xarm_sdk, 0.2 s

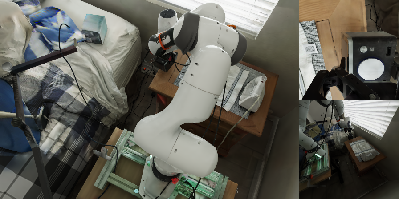R 567 234 344, 1 -1 -100, 19 98 -1, 75. Camera -202 -3 1433, 41 17 -89, 40 -92 1
arm.set_servo_cartesian([567.0, 233.5, 344.5, -179.4, 0.8, 168.9])
arm.set_gripper_position(729)

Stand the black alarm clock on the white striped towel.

arm.set_servo_cartesian([560.9, 233.1, 355.7, -179.9, 0.1, 169.1])
arm.set_gripper_position(338)
